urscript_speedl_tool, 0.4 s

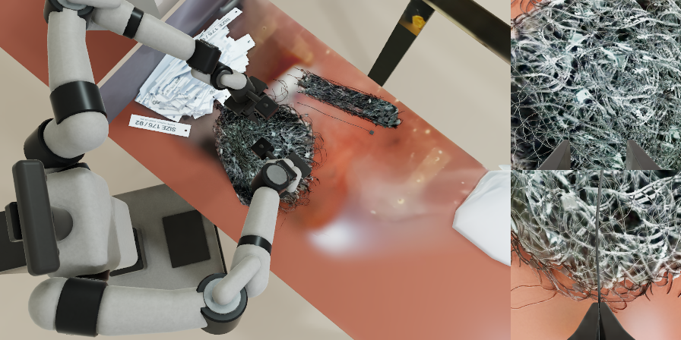R 82 1262 196, 1 100 -1, 74 0 68, 0. L 17 1238 357, 41 82 -40, -70 0 -72, 28. Camera 1368, 0 98 18, 100 0 0

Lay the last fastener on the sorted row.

speedl(in_tool([-0.043, 0.067, -0.010, 0.00, 0.00, -0.12]), a=5) # right
rq_move(255) # right
speedl(in_tool([-0.009, 0.066, -0.011, -0.04, -0.01, 0.06]), a=5) # left
rq_move(171) # left
